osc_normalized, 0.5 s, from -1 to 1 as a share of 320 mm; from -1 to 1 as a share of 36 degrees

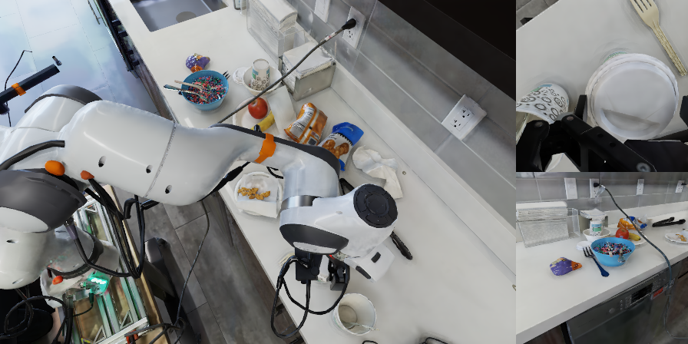R 557 -362 126, 0 1 -100, 52 86 1, 88. Camera 313 -444 880, 25 44 -86, 87 -49 0

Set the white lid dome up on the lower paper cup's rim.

[-0.094, 0.063, 0.252, 0.000, 0.000, 0.000, -1.00]
